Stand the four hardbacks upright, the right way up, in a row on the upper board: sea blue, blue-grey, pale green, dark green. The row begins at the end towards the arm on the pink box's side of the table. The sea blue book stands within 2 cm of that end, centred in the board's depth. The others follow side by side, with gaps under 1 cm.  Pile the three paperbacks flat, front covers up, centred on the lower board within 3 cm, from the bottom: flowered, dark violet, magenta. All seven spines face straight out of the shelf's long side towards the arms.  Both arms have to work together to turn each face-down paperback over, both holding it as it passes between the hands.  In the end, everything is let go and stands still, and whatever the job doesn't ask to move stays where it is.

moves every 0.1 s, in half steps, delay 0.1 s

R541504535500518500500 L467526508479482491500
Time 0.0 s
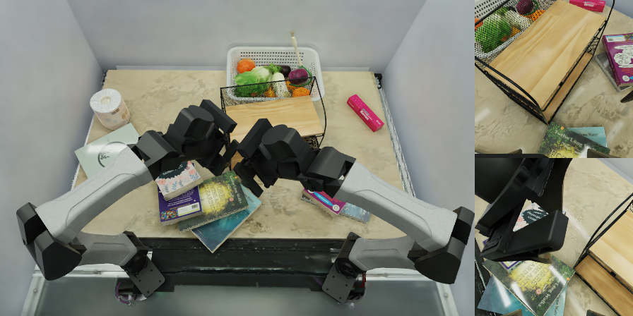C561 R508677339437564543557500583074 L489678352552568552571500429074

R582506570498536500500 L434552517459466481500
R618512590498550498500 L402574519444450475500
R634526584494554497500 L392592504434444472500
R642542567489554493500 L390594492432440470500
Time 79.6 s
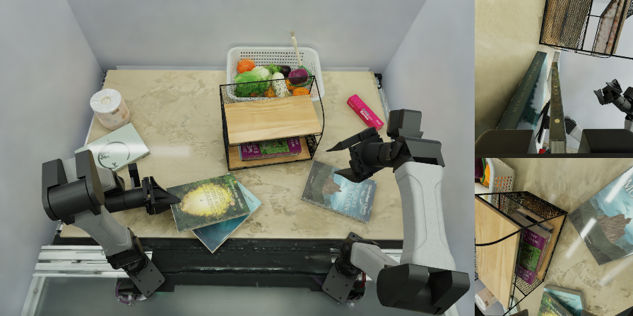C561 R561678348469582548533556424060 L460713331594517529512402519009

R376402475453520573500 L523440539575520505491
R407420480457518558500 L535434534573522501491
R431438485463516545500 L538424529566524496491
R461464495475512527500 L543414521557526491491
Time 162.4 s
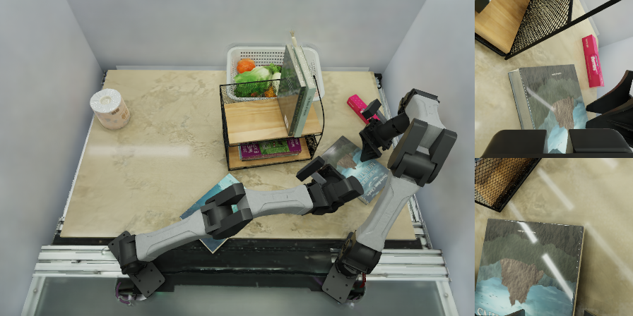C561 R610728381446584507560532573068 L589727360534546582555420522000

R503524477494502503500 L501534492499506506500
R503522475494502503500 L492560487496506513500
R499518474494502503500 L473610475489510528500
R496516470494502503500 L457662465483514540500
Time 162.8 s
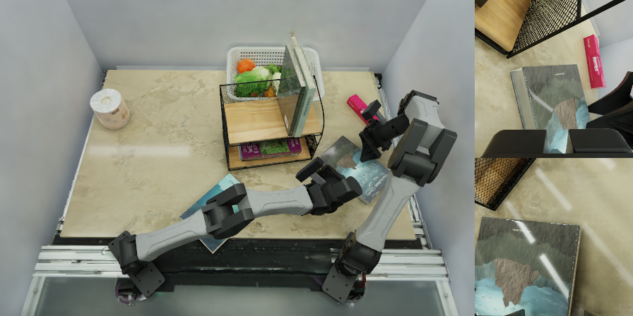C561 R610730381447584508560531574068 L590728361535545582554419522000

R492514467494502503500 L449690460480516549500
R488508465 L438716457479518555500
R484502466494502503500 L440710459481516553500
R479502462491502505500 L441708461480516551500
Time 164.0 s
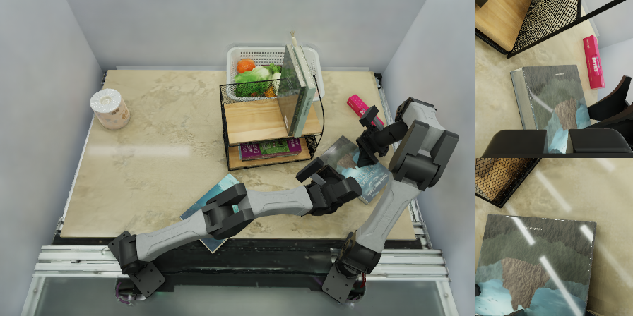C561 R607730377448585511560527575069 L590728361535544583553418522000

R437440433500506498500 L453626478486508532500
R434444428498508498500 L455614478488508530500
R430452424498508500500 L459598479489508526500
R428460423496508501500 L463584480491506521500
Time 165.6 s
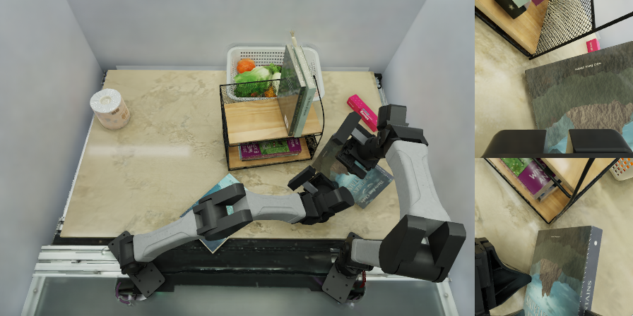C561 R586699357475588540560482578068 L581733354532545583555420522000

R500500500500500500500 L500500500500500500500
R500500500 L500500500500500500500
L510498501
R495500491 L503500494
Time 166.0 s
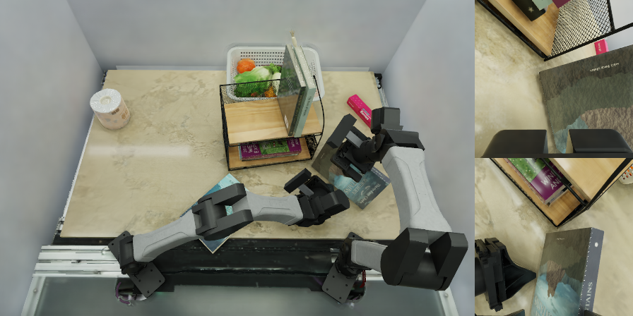C561 R585699356475588540560482578068 L581733354532545583555419522000

R495500491 L503500492
R492502487 L494490485
R492504485 L485478476
R485506476496500502500 L469470466
R480510468495500505500 L456460455
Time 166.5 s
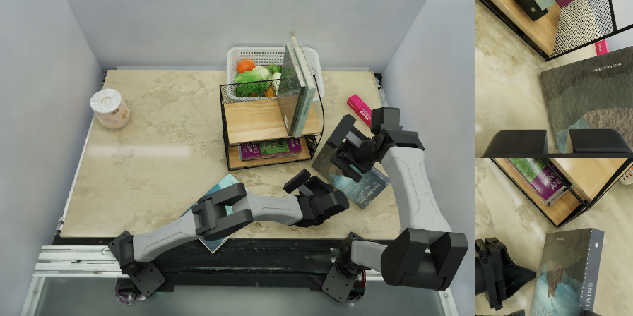C561 R584699356475588540559482578068 L580733354532545583554419523000

R475510461495502505500 L455452447
R470512455495504505500 L463446444
R472514453494504503500 L474440455
R478516454494506501500 L482436468501502496500
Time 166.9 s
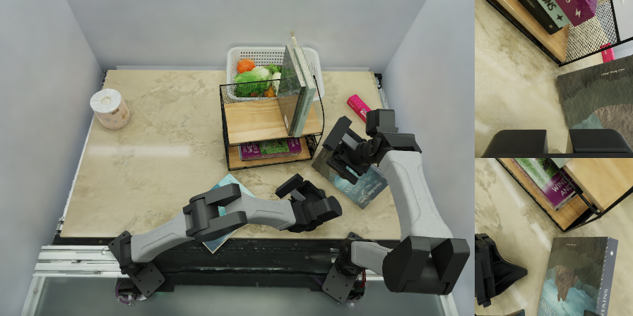C561 R579698353473588539558482580068 L572732348530547583557421523000

R489516461496508499500 L461424481501502504500
R498516468496508499500 L436416486500502512500
R505510475496508499500 L399406495499504522500
R505506479498506496500 L376400506500506528500
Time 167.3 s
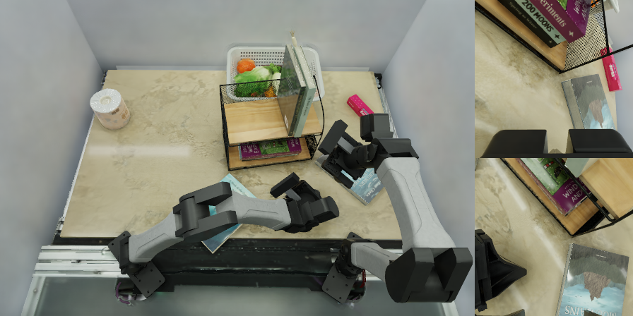C561 R577698351471587539558483580068 L565726347527549583562425524000

R506492481498508498500 L359404516498508533500
R508478485500508498500 L354414523496508533500
R509466489500520502500 L350426523494510533500
R512454498505530507500 L351436517492512533500
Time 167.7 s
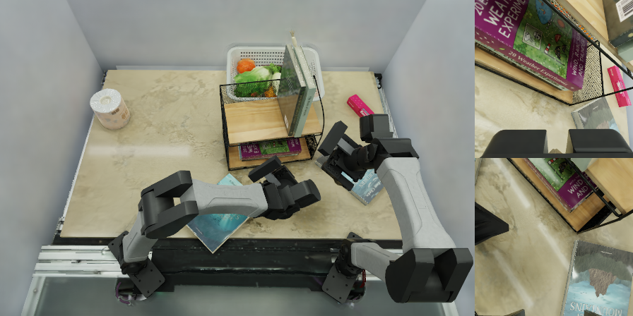C561 R577696349472588537559486579068 L540711351517554582575438525000

R514462496500546514500 L349442515490514534500
R515472490494560519500 L349446515490516534500
R517480488491570523500 L350452511490516532500
R517484488487574526500 L352460509488518532500
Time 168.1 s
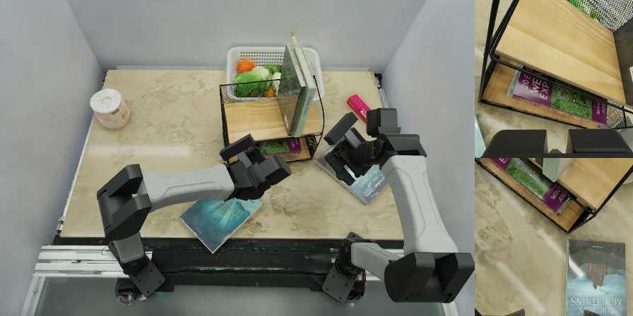C561 R577692350473587542573490567068 L518702357510560580583450527000

R517486488485576528500 L357466502488520530500
R513488490485576528500 L361472500485522528500
R511488489485576528500 L358474496485524528500
R509488489484576530500 L356476494485526528500
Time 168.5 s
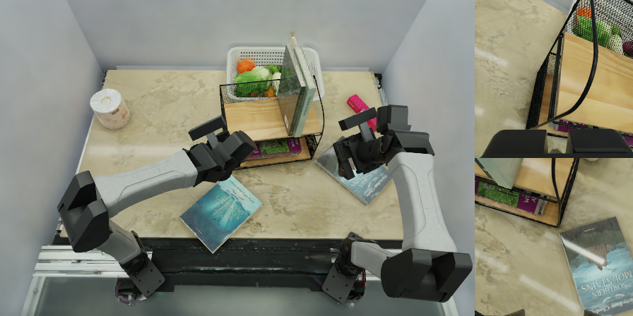C561 R580690349478587544594506534068 L492694362503565576590464527000

R509488491484576530500 L352478491485528528500
R507490495484576530500 L349480487487530528500
R503490496484574530500 L351482485489534528500
R503490496484574530500 L351484483490536530500
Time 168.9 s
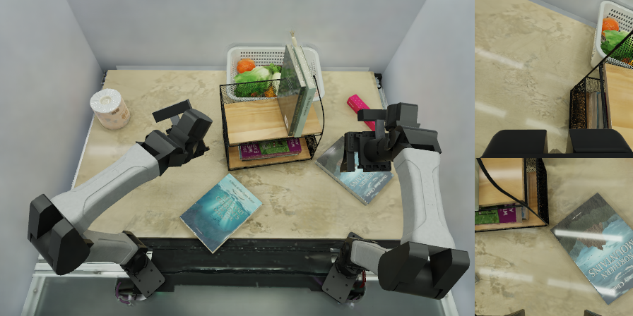C561 R581689348482588543598521498068 L465688366499569573594475524000

R503490496486574530500 L357486482492540529500
R504490498486576532500 L361486481494542531500
R504490499484576532500 L373488482498544531500
R502490502484576534500 L385490482500544530500
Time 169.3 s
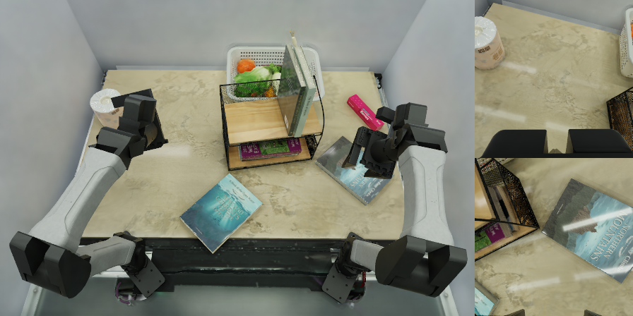C561 R582689347485590541587532463068 L438682368495569572598488519000

R502490504484576534500 L429496483499540524500
R502488502484576534500 L466500484500536516500
R504488503482578535500 L496500484501530510500
R505488505482580535500 L506500485501520504500
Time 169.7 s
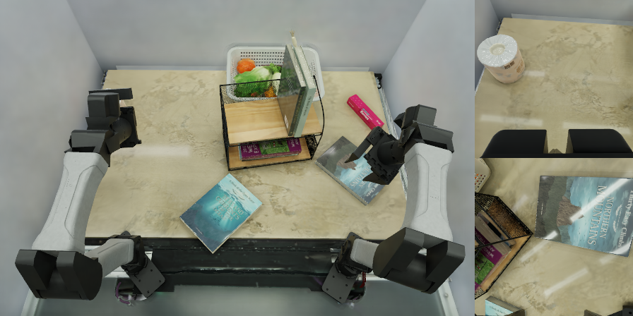C561 R583689347486591538567537435068 L427682368496569572600497508000

R507490509482582535500 L510500485500514502500
R509490509482584537500 L508500485502510502500
R511492509480586537500 L506500485502508502500
R513494506479586539500 L506500485502508500500
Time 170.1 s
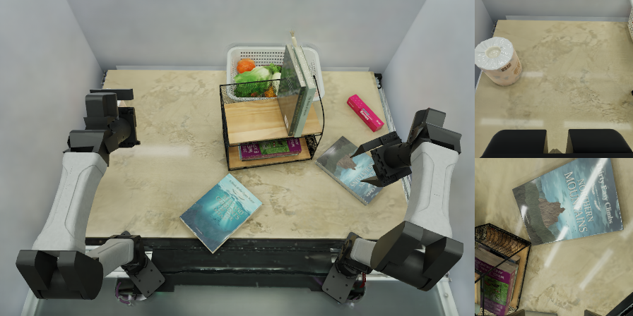C561 R585688347486593534525537411068 L427681368499569573600498503000

R513498506479588541500 L506504487500506500500
R515500506477590541500 L505508489
R514504502475590543500 L501510494
R516510500473590544500 L501506496
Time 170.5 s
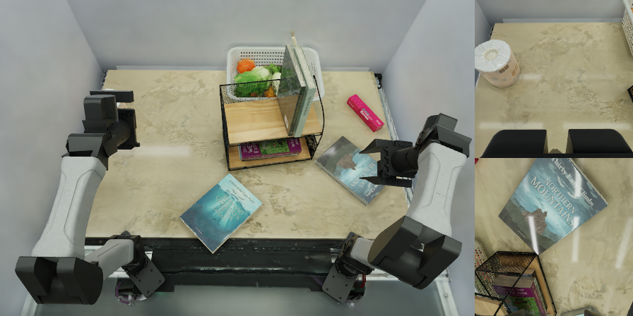C561 R587687349483593532486530406068 L427681367501568573600498501000

R516516496473586544500 L499502496
R513520492471584544500
R509528493475572540500
R505532495478562535500
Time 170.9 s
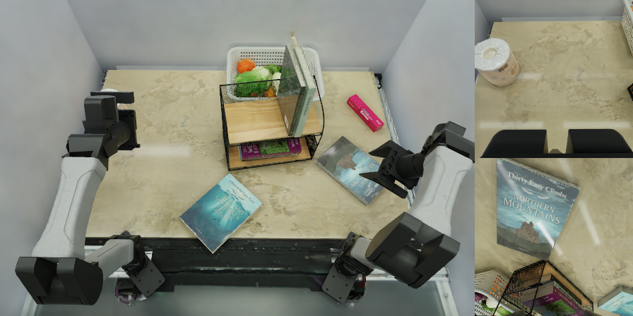C561 R590687349479593530446514417068 L427681366501568573600498500000

R494550501483544526500
R489562509488532518500
R479572511492520513500
R471576510491514511500
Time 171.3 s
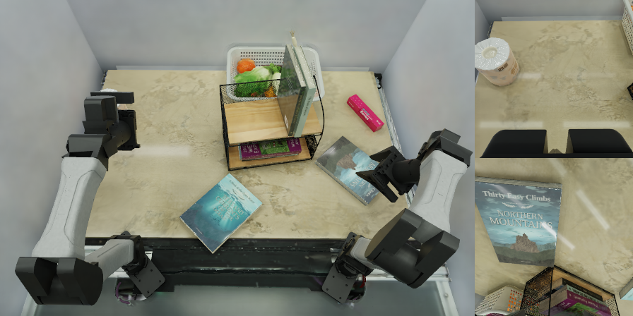C561 R590694352476593529429504429068 L427681366501569573600498500000

R476556499491510509500
R483534492491510509500
R491520489495508505500
R491518489495506505500
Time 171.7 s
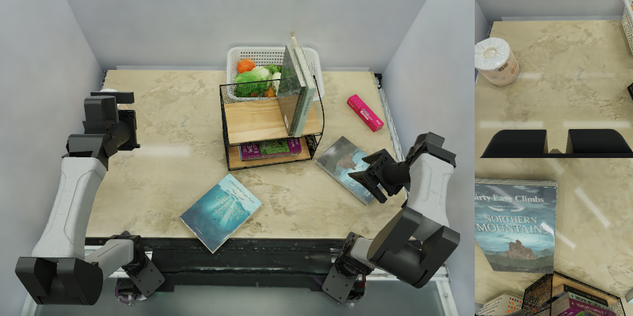C561 R588700354475592529427501432068 L427681366501569573600498500000

R490518487495504505500
R492516487495504505500
R493510491
R495504495
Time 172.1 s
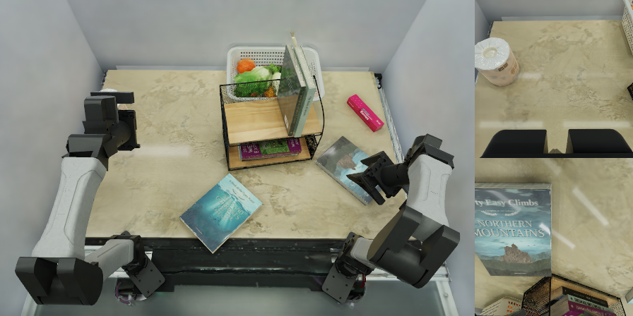C561 R587702353474593527426498433068 L427681366501569573600498500000

hold
hold
hold
hold
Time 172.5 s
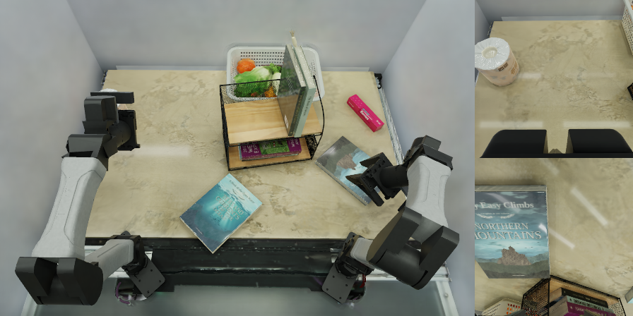C561 R587702352474593527425498434068 L427681366501569573600498500000

hold
hold
R505504511509472493500 L552506497497502490500
R509510523518446484500 L606510493493502479500
R514516528524424479500 L646514487490498471500
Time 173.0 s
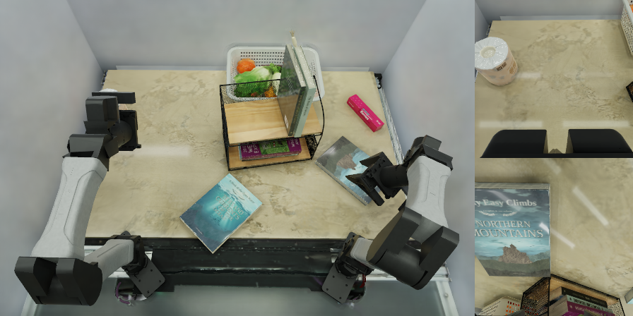C561 R587703353473592527429500430068 L431682366504569572600497498000

R518508532529414474500 L652518489488490465500
R522500533535408473500 L648518491488482465500
R526502533535404473500 L648512493490478467500
R526506529535404473500 L651504497494476467500
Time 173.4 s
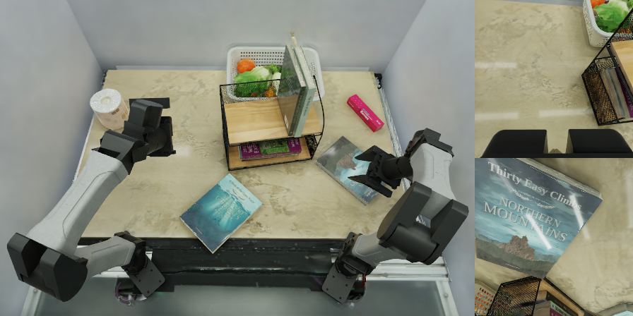C561 R588706356470592526462513409068 L457686361517574565598482494000

R528508529537404473500 L652494505498474466500
R528508527537404475500 L650486509502474466500
R530508528537404475500 L651486511502474466500
R530510526535406477500 L642488508502474467500
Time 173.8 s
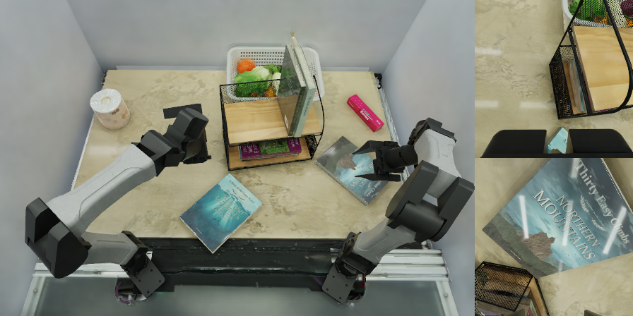C561 R592709361467591526512532406068 L484691358523575562595469502000

R529510523534408480500 L636490509502476467500
R531512522532408480500 L632492507502478467500
R533514524532410482500 L632492505502478469500
R534514528532410482500 L635496503500480470500
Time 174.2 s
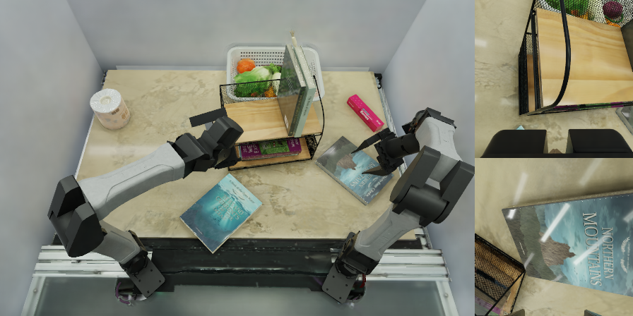C561 R596711364463590524553542426068 L504694357527573563591459509000

R536514530532410484500 L639498502500482468500
R536516530532410484500 L647504501500482466500
R538518531532412486500 L653508499497482464500
R539518533533414488500 L661516498495484462500
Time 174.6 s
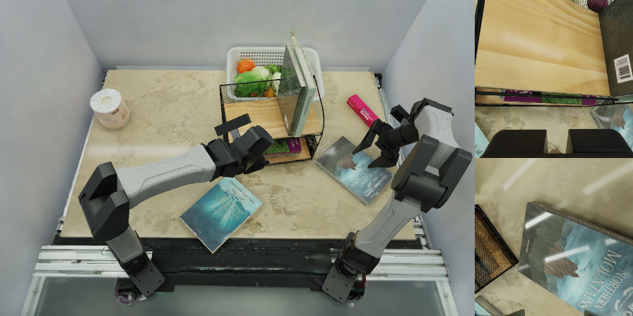C561 R599712368460589521577546456068 L522697356532570564585449514000

R541520535533414488500 L663520497495484462500
R539520537531416490500 L663526497493484461500
R539522537531418490500 L663530495493484461500
R539526539531420492500 L657532498491486459500
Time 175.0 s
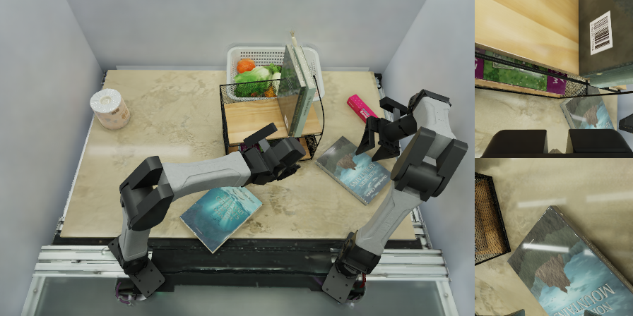C561 R603715372456588516589546495068 L547704356539566564574436520000

R539526537529422492500 L651534501489488459500
R539528537528426494500 L640534504489492461500
R537528538526428495500 L633534503487494461500
R532526532522442495500 L623532498487498461500
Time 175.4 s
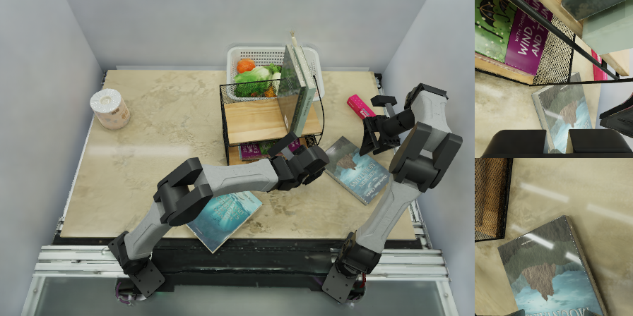C561 R607718376452587511584543532068 L569712358547561564561425527000

R528522527518452496500 L617532497487500463500
R520516518512468496500 L606530497488502465500
R518512514508480497500 L602530497488504465500
R513510510504488498500 L574518493489504473500
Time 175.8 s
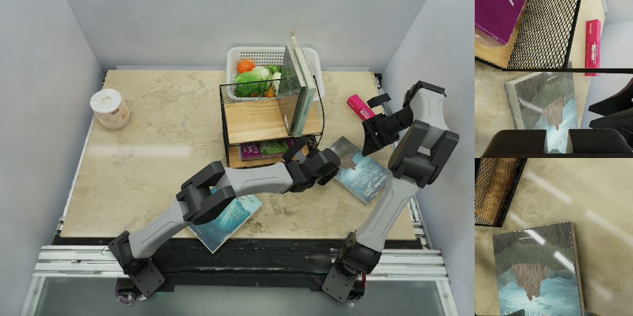C561 R610720379450586508576539553068 L586718362557555562546417532000

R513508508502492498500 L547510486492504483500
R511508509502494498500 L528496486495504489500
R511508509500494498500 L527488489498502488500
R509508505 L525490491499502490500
